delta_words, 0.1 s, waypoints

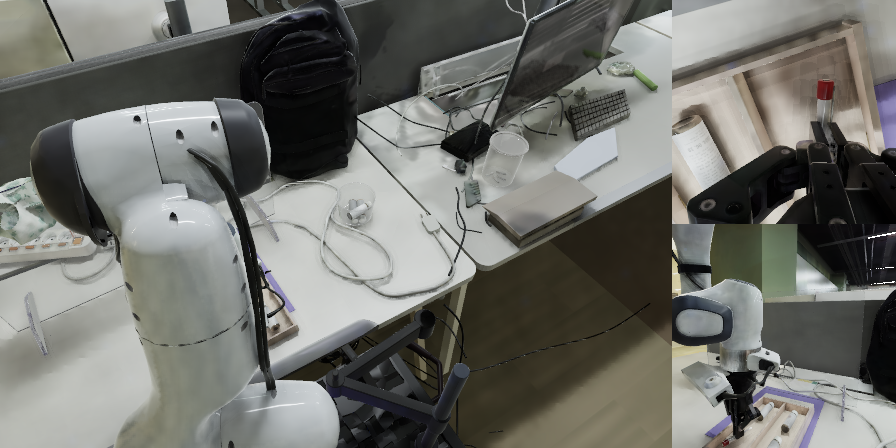R -245 945 519, -9 100 -2, -97 -9 -23, 8. Camera 981, 0 75 67, 100 0 0

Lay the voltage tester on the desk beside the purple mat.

R up 36 near 8 tipaway 0 close 8
